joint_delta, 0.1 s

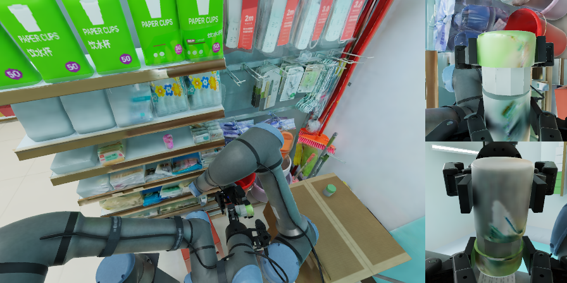R joints -50 -128 -115 -159 109 255, 171 -198 1106, -75 -22 63, -59 -20 -78, 50. L joints -168 -89 -129 -36 142 9, 173 -135 1087, 81 0 -59, -58 -20 -79, 46. Camera -101 -70 1786, 69 1 -72, -1 -100 -3

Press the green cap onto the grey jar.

R503498501498503498460 L500500500500500500460
